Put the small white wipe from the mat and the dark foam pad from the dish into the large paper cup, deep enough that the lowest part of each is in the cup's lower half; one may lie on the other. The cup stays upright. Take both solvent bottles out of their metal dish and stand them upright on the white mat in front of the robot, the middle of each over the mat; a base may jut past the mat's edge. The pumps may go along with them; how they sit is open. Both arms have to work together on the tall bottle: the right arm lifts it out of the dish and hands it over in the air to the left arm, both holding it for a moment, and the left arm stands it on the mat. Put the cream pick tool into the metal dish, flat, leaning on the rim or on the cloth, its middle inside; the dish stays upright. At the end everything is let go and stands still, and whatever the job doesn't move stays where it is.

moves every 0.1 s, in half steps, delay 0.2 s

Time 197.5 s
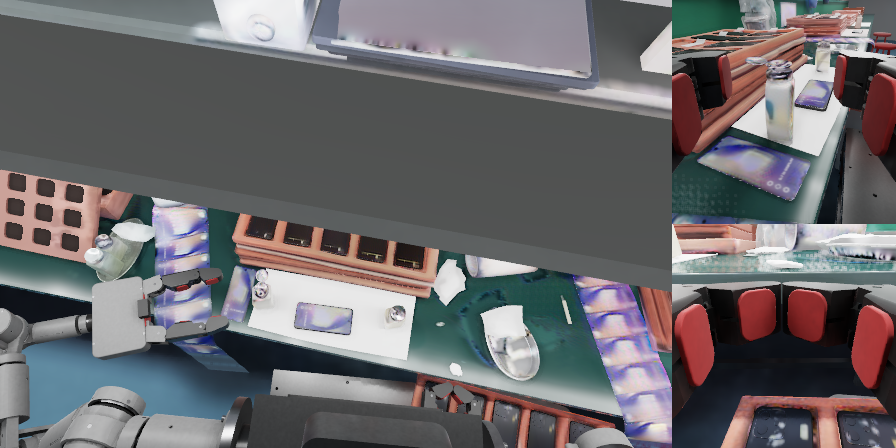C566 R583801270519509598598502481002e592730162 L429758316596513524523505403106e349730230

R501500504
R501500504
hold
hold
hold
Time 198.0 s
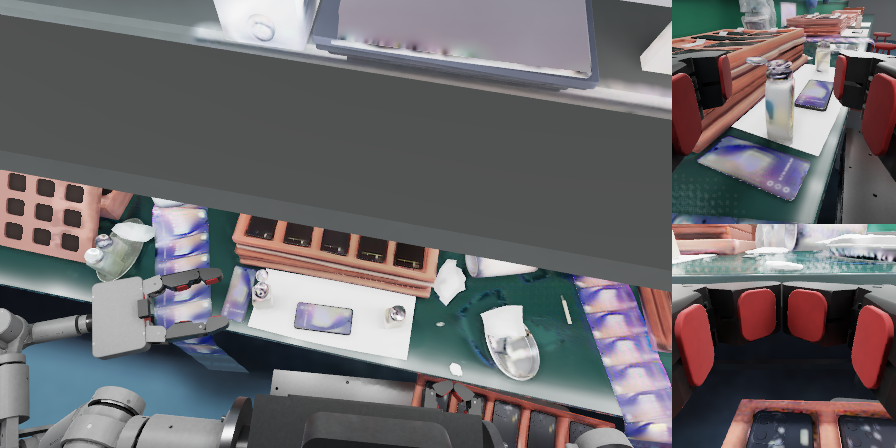C566 R583801271519508598598502481002e592730162 L429758316596513524523505403106e349730230

hold
L504488497504500501500
L507478495506502501500
L507476495506504501500
L507472495506504501500
R500498500 L507472495508504501500
L507474495508504503500
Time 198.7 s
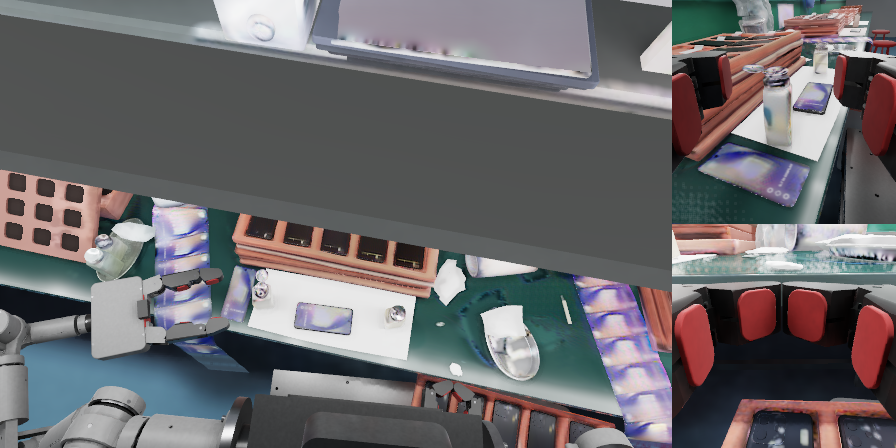C566 R583801271519508598598502481002e592730162 L430754315597513522521510403106e349729229

L509474495506504503500
L507476495506504501500
L513482494508504501500
R500500498 L519484494508504501500
R500498498 L521482495508506503500
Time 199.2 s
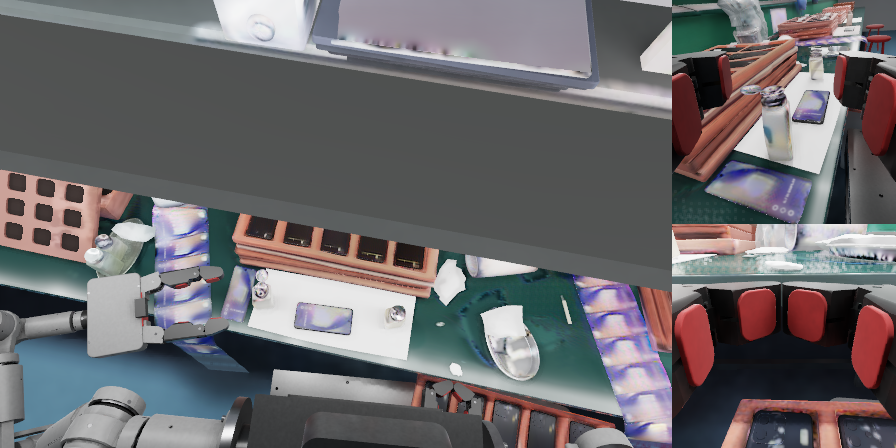C566 R583801271519509598598502481002e592730162 L433748313597514519517516403106e348728229

L521482495510506503500
L521482493510504501500
L521484493510504501500
L512490498506504501500
L514496498506504503500
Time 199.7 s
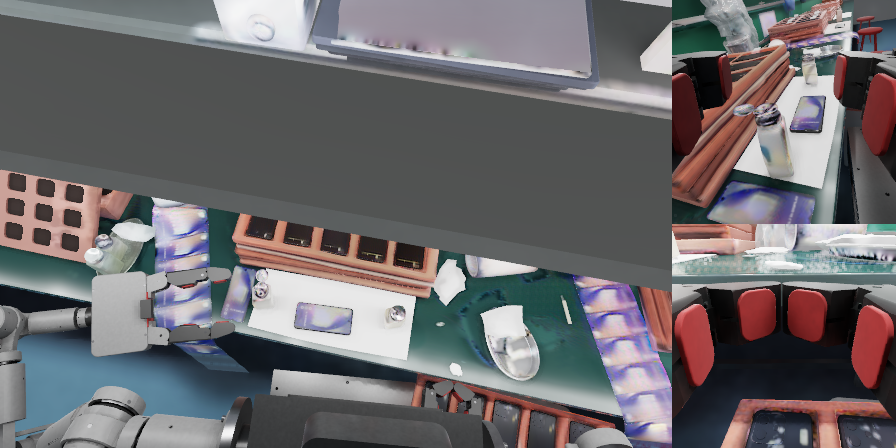C566 R583801271519509598598502481002e592730162 L438744311598514515511524404106e349729229

R500498500 L523496495512506504500
L525496493514508504500
L527494493512508504500
L527494495512506502500
L525498495512506502500
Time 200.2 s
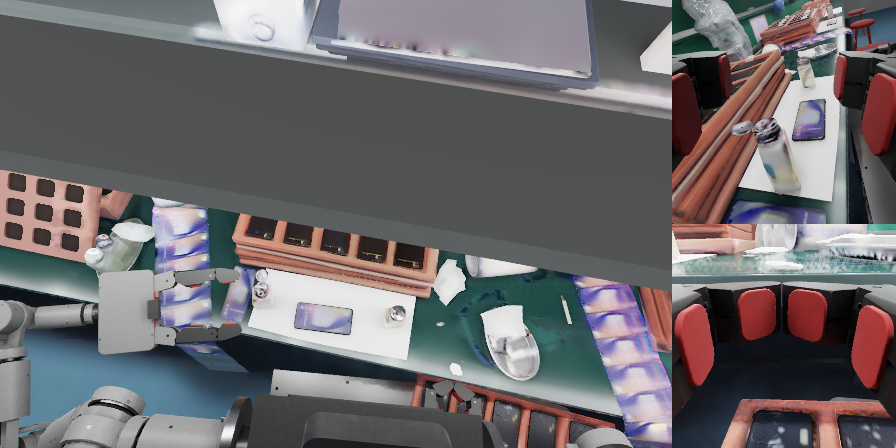C566 R583801271519509598598502481002e592730162 L444742309598515511505533406106e349730231

L527500495512506504500
L529500496510506503500
L527498495510506501500
L527498495512506502500
L527500495512506504500
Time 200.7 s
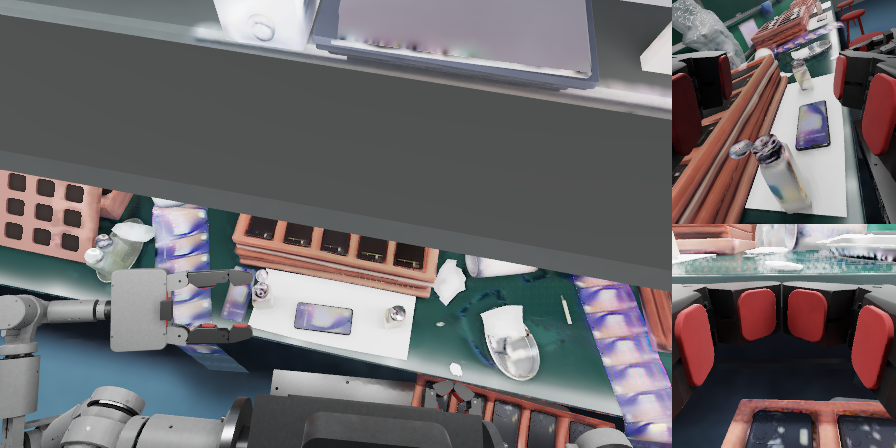C566 R583801271519509598598502481002e592730162 L451741308598516507499543410106e350731234

L525500495510506503500
L525500495510506503500
L527500495510506503500
L527500495510506501500
L529500496512506502500
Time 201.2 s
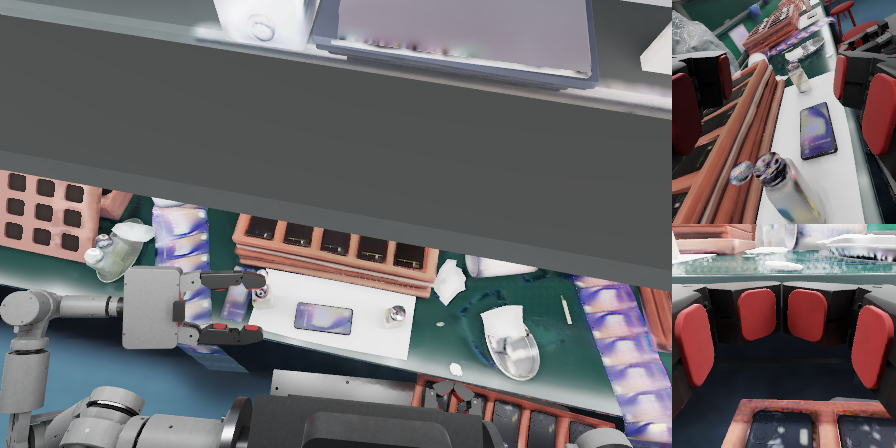C566 R583801271519509598598502481002e592730162 L458742306598519503493551414106e350732236

L527498495512506504500
L527498495510506503500
L527500495510506501500
L529500496512506502500
L527500495510504503500
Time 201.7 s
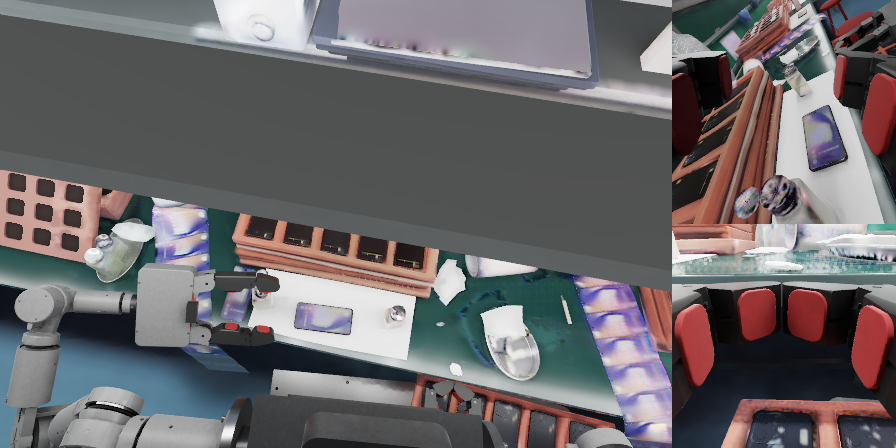C566 R583801271519509598598502481002e592730162 L465741305598521499487559420106e351733240

L527500495510506503500
L527500495512506504500
L527500495512506502500
L527500495510504503500
L527500497510508501500
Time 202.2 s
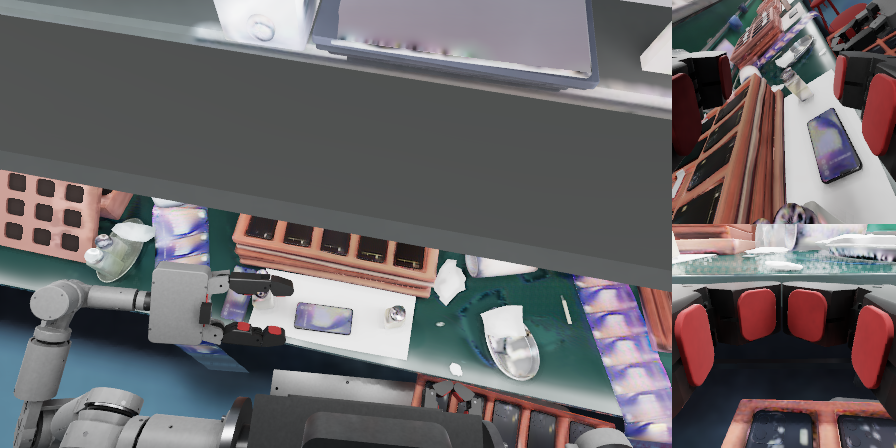C566 R583801271519509598598502481002e592730162 L473741304597522496482566427106e348727245

L517498496508500503500e397288545
L517498494507500505500e398218571
L531512498503500508500e453266593
L533510496505502505500
L529502494510504503500
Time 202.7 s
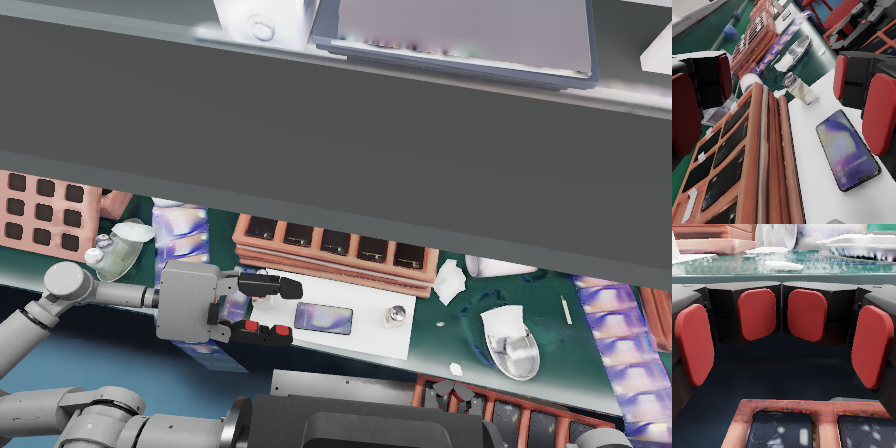C566 R583801271519509598598502481002e592730162 L479741304597525495478572435106e334696255

L528502488510506503500
L529500492510506503500
L529498494510506503500
L528504490508506503500
L525504491508506501500
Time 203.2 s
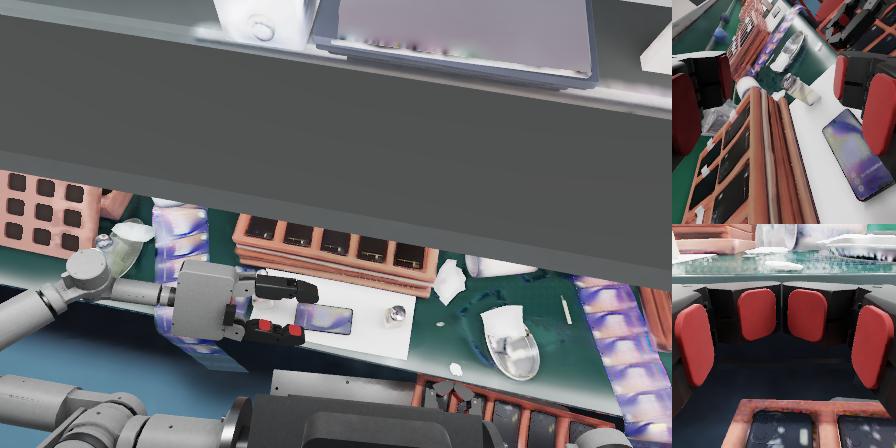C566 R583801271519509598598502481002e592730162 L486741302595529492472577443106e336681267

L527502493510506501500
L527502493510506503500
L527500493510506503500
L529500494512506504500
L529502494512506504500
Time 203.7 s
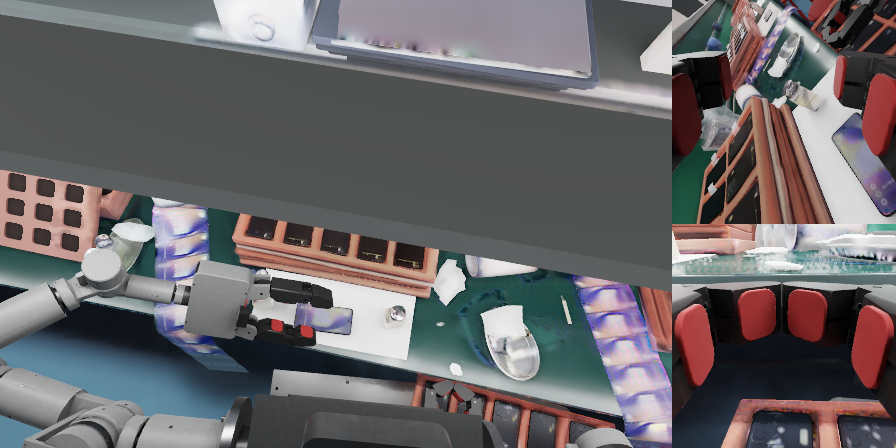C566 R583801271519509598598502481002e592730162 L493741300594531489468581452106e339682272

L527504492510506503500
L527502492510506503500
L525502493510506503500
L527502493510506503500
L527502493510506501500
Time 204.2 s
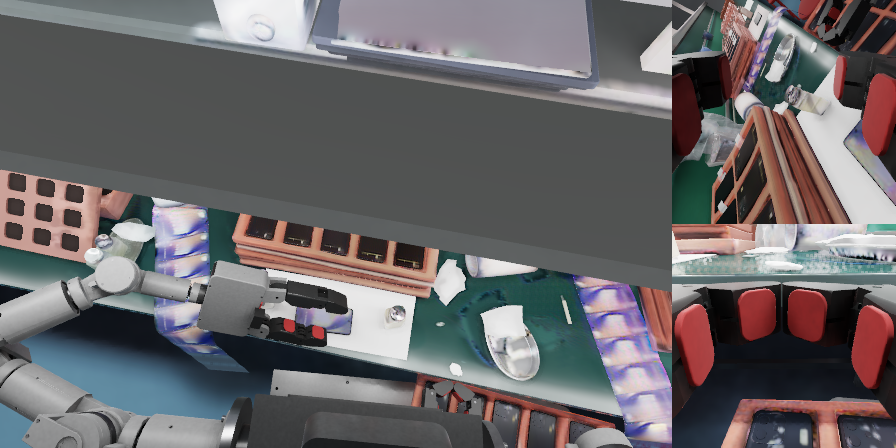C566 R583801271519509598598502481002e592730162 L500741298593535487463584462106e342688277

L527502493512506502500e514542514
L527500493512506504500e516550514
L525504493510506503500
L525506495512506504500
L527502493510506503500e526548520
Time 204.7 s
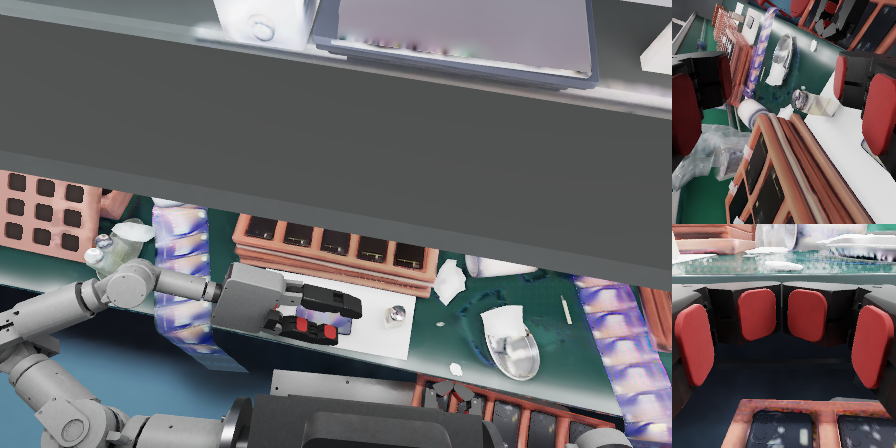C566 R583801271519509598598502481002e592730162 L508741297591538486459587472106e346697282

L529502494512506504500e530552520
L529504494512506502500
L527502495510506501500
L525502493510506503500
L527502495512506504500e537538523
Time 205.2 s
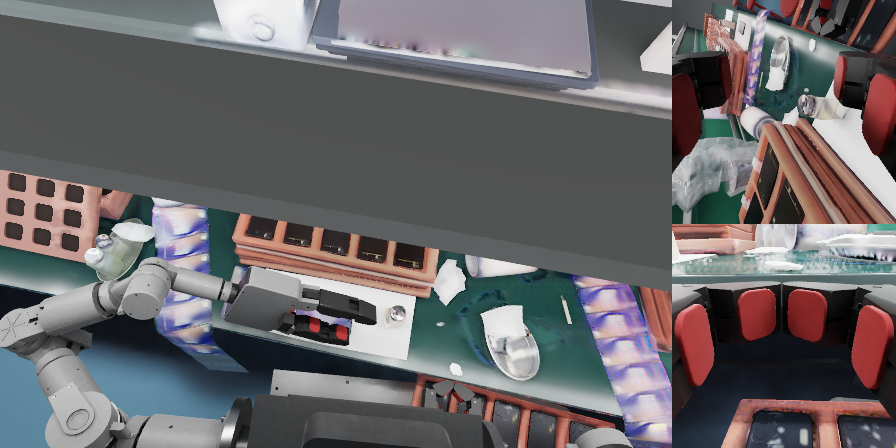C566 R583801271519509598598502481002e592730162 L515741296590542484456588483106e353706288

L529504496512506504500e538534521
L527506495510506503500
L527504495510506501500
L525502495510506501500
L527502495512506504500
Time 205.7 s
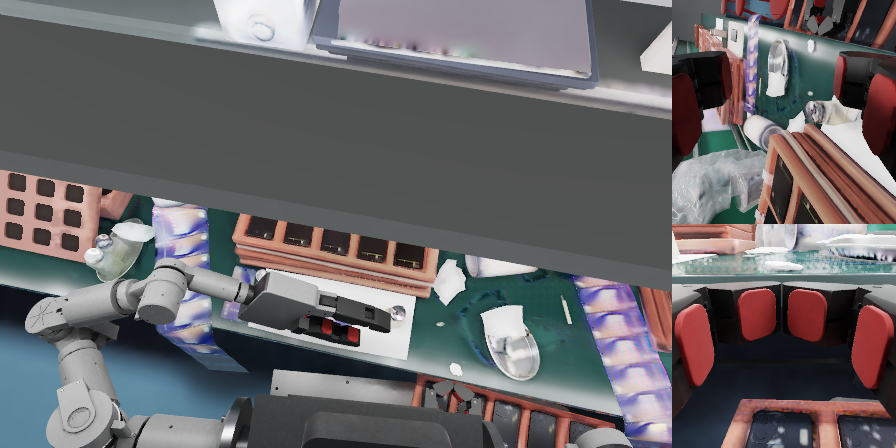C566 R583801271519509598598502481002e592730162 L522742294587546483453588495106e362710295

L527504495512506504500e535508525
L527506495512506502500e538512521
L527506492510506501500
L527504495512506504500
L527504497510506503500
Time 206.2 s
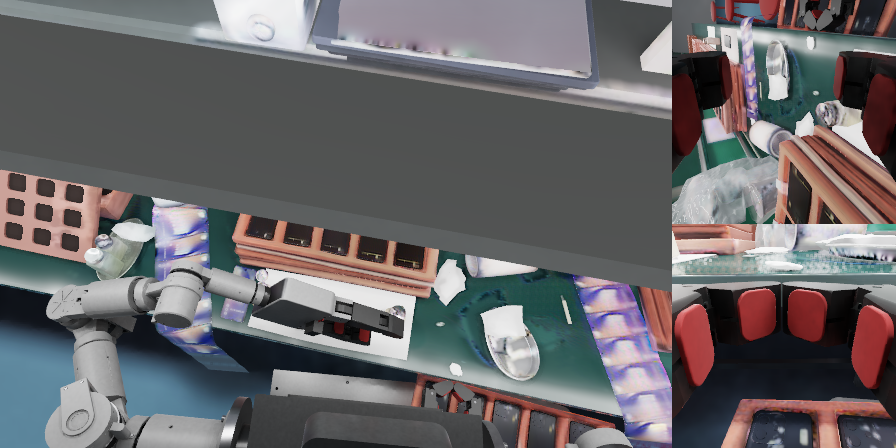C566 R583801271519509598598502481002e592730162 L529743292586549483451587506106e370711301

L525506497506504501500
L525506495
L527506495504502501500e533514510
L527506495e535516511
L529508496
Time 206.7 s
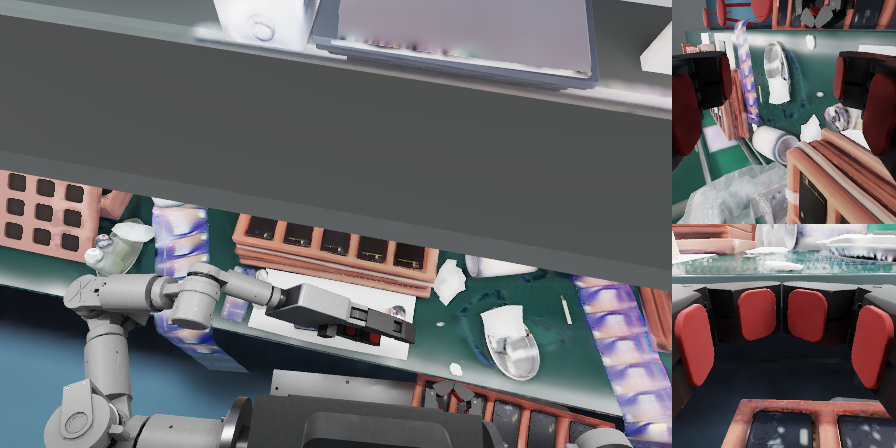C566 R583801271519509598598502481002e592730162 L536745291584552483450586513106e378710306

L529508498504502501500
L527506495
L517504496
L516506498
L523508497e528518502
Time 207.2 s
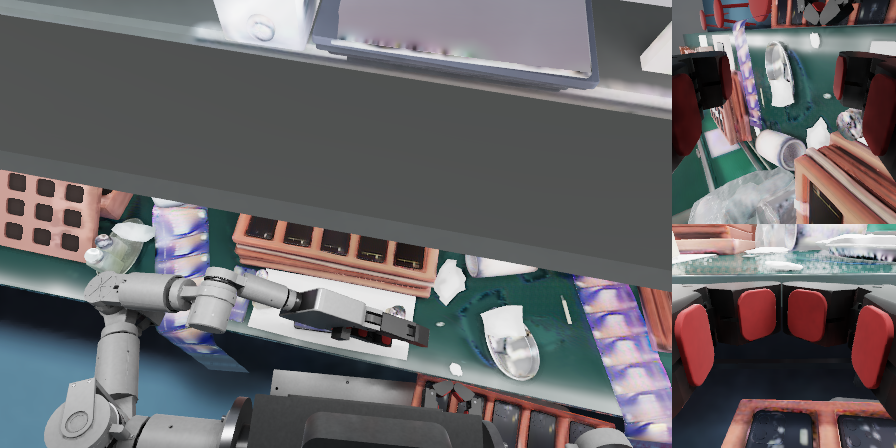C566 R583801271519509598598502481002e592730162 L542747290583552483450585515106e386713308

L527510495e532520502
L527510495
L527510497
L527510495
L527510495
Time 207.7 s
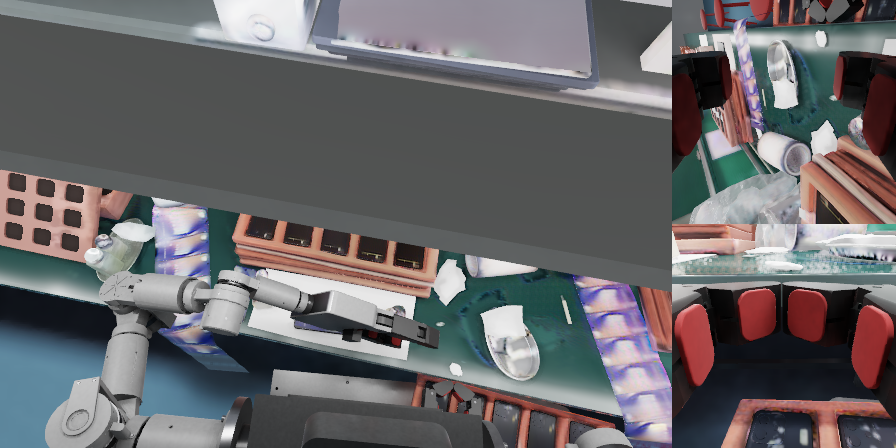C566 R583801271519509598598502481002e592730162 L549749290583553484450585516106e392715309

L523508495
L521510497
L525512497
L527512497e531516496
L527512497e531516496
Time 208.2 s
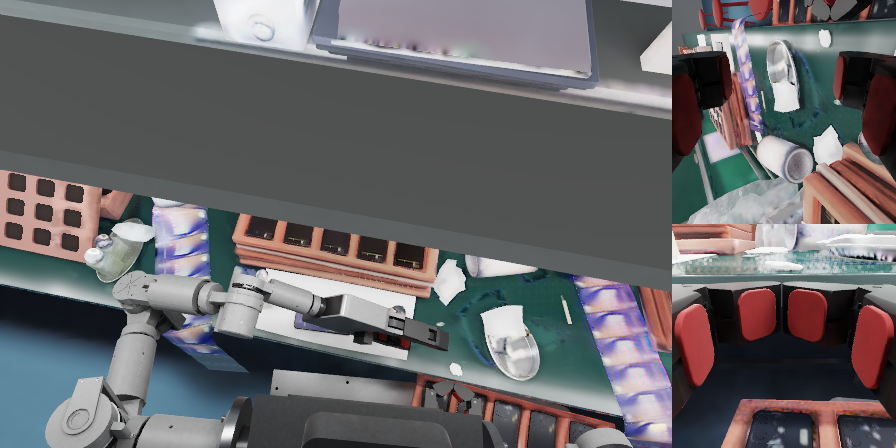C566 R583801271519509598598502481002e592730162 L555752289583553484450585515106e398717309

L525514495
L525512497
L525512495
L523510497
L521512497
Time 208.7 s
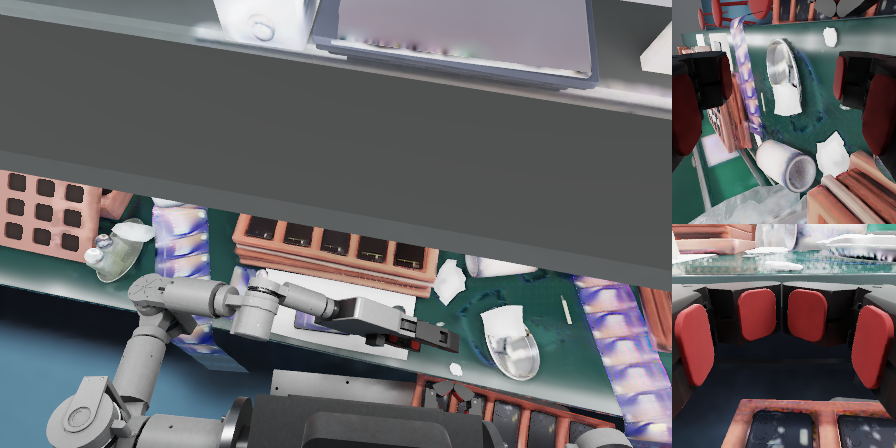C566 R583801271519509598598502481002e592730162 L562755288584552484450585515106e404719309

L525512497
L525512497
L525512497
L525514495
L525512495
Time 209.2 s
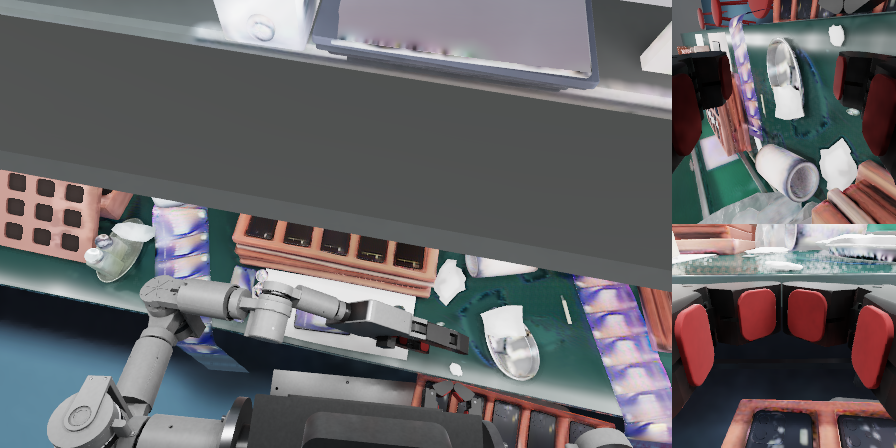C566 R583801271519509598598502481002e592730162 L568759288584553484450585515106e410721308

L527512495
L523510497
L523512497
L522512499
L525512497
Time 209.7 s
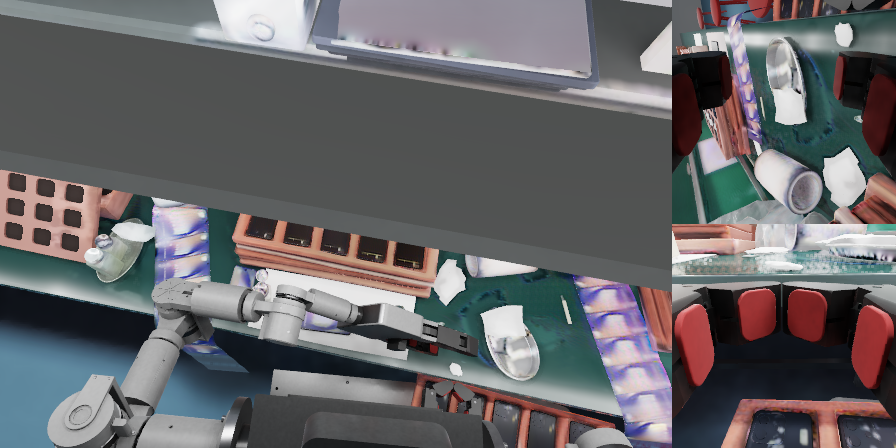C566 R583801271519509598598502481002e592730162 L574762287584552484450585515106e415722307

L525512497
L525514495
L527514495
L525512495e522488503
L523510497e520486505
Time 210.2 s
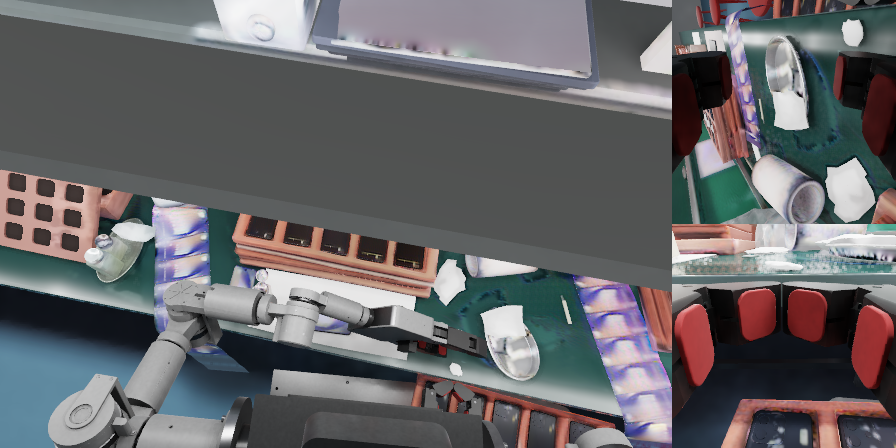C566 R583801271519509598598502481002e592730162 L581765286584552484449585514106e421723306

L520508499
L519510496
L516510498
L514506498
L514506498
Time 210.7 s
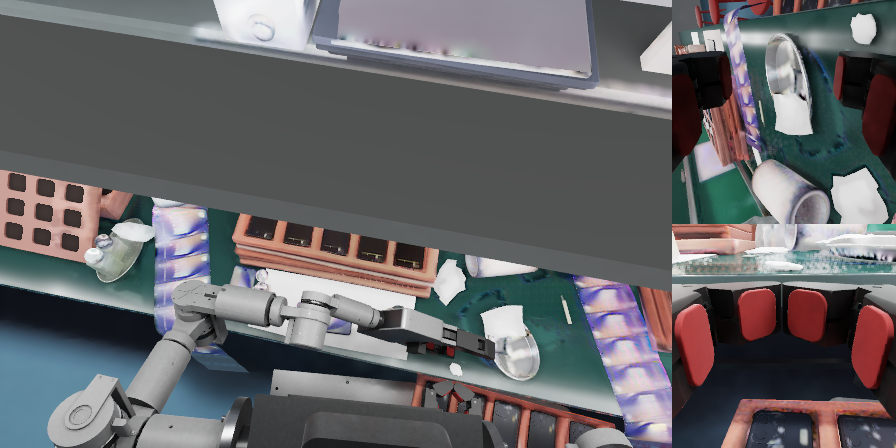C566 R583801271519509598598502481002e592730162 L586768286584552484450585515106e425721306

L512506498e512488504
L510506499e509486505
L510506497
L510504499
L508504499
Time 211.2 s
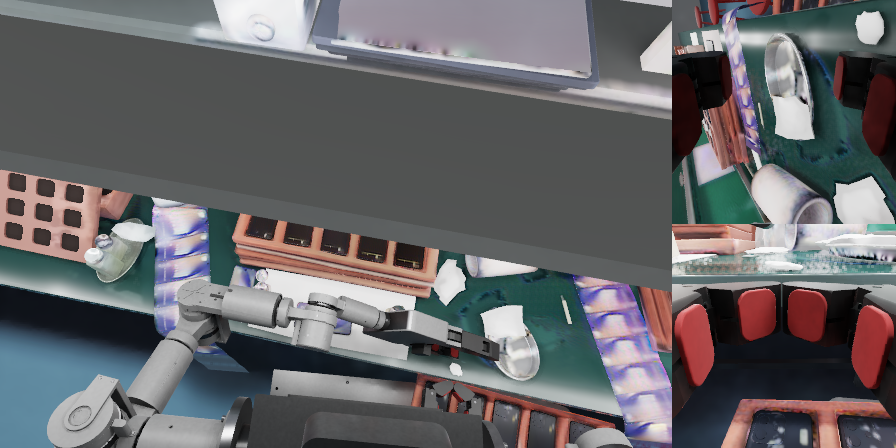C566 R583801271519509598598502481002e592730162 L589770286584552484450585516106e428720306

L508504499
L506504499
L506502499e505486505
L504502499e505484507
L504502501
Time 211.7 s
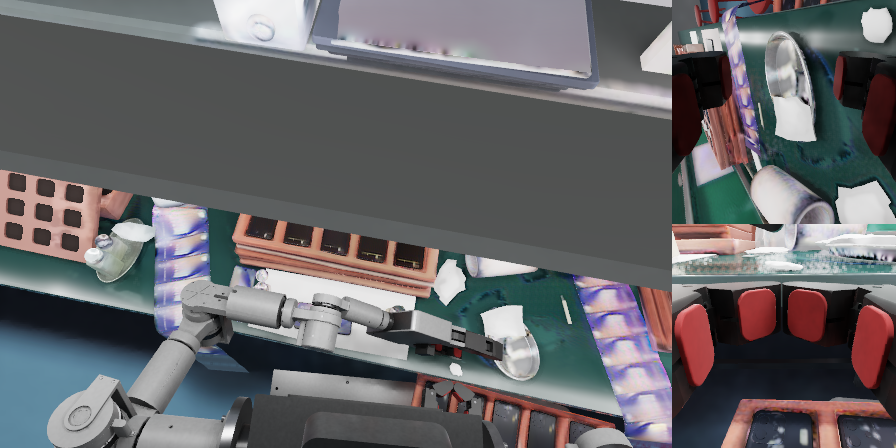C566 R583801271519509598598502481002e592730162 L591771285584552484450585516106e430720306

L504502501
L504502501
L504502499
L504502499
L506502499
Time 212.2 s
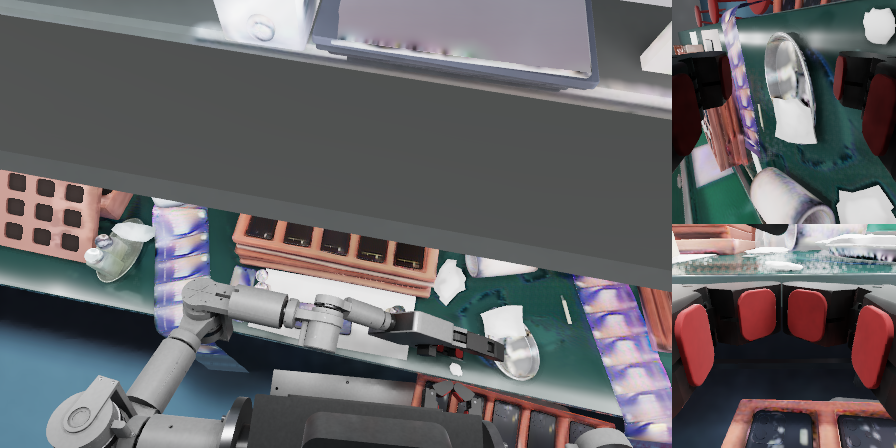C566 R583801271519509598598502481002e592730162 L592772285584552484450585515106e431718306

L504504501e505488505
L504502501e505486507
L504500501
L504502499
L504502499
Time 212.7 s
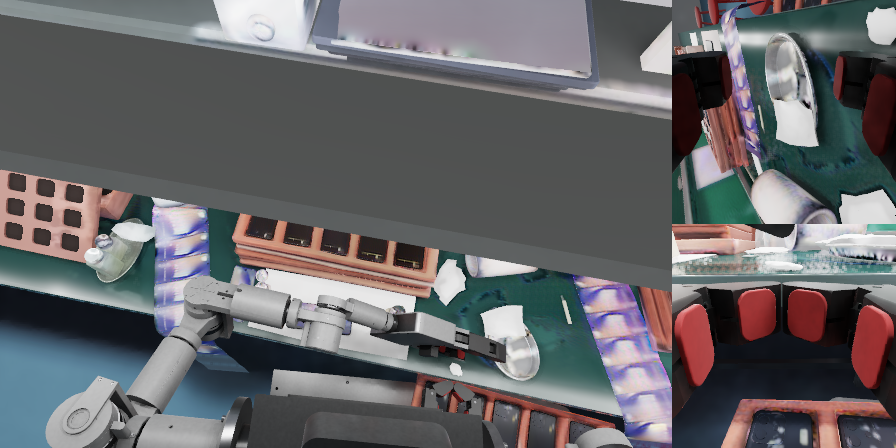C566 R583801271519509598598502481002e592730162 L593772285584552484450585516106e432717307

hold
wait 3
L500502500
R500498500 L500504500
L500504500
L500500500
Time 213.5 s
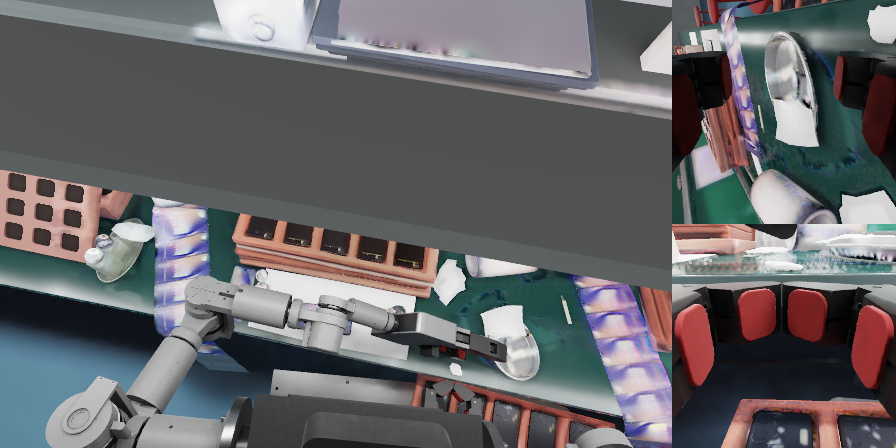C566 R583801271519509598598502481002e592730162 L594772285584552484450585516106e432717306

L500500500
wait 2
L500504500
R500500498 L500510498
L498512498
L498510498
L500508498
L500506500
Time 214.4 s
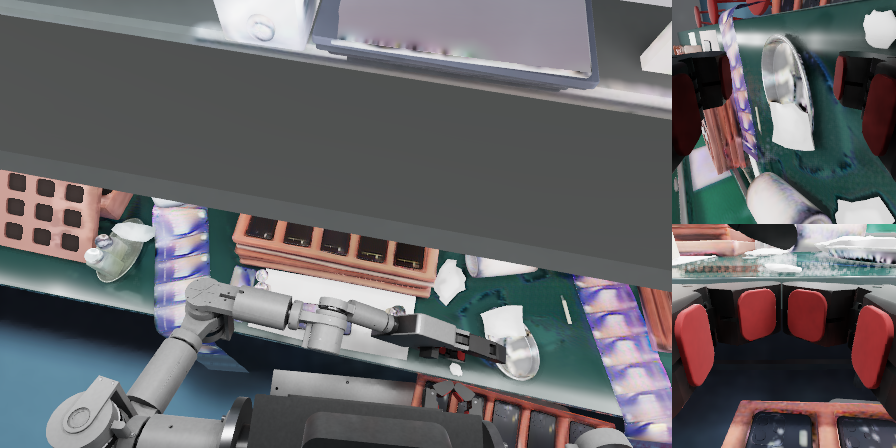C566 R583801271519509598598502481002e592729162 L594774284584552483450585515106e432718306

L500506500
L500506500e499490504
R500498498 L500506500e499490506
L500504502
L500504500
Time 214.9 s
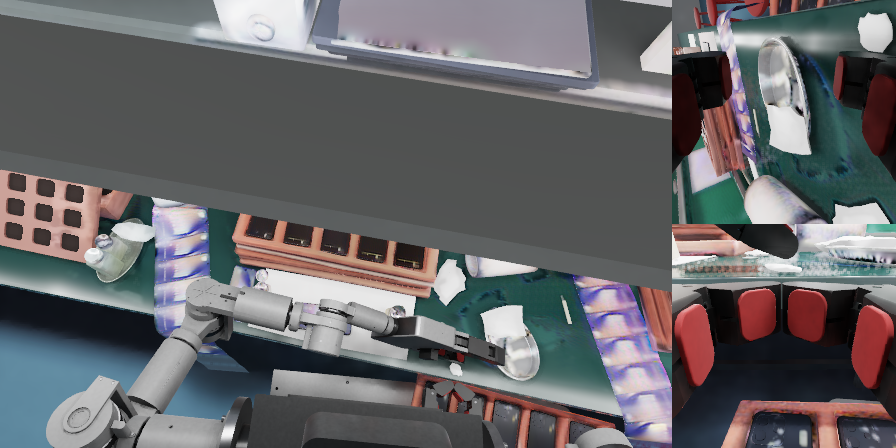C566 R583801271519509598598502481002e593729162 L594777283583553483450585516106e432718306

L500506500
R500498500 L500506500
hold
L500504500
L500504500
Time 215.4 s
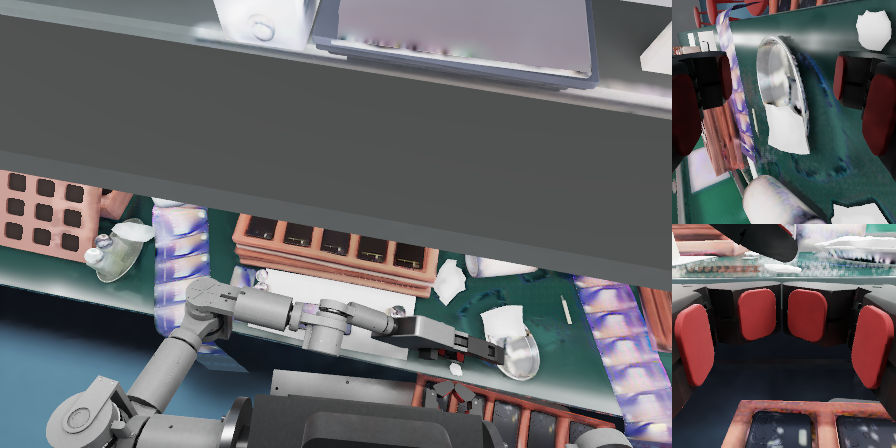C566 R583800271519509598598502481002e593729161 L594777284584552483450585515106e432718306

L500506500
R498498500 L500506500
Le501490506
Le501488506
L500502502
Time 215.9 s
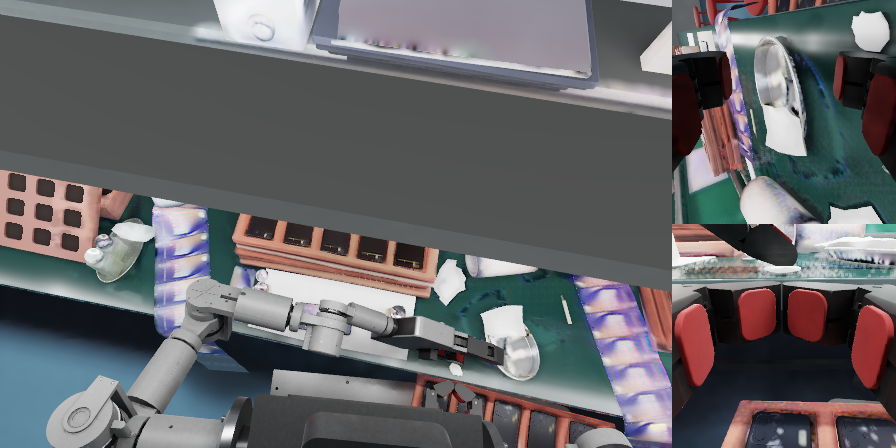C566 R583800271519509598598502481002e593729161 L594778283584552483450585515106e432718306

hold
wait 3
R496500501 L498502498
R492500503 L499502494
R490502503 L499500492
R490500503 L499500490
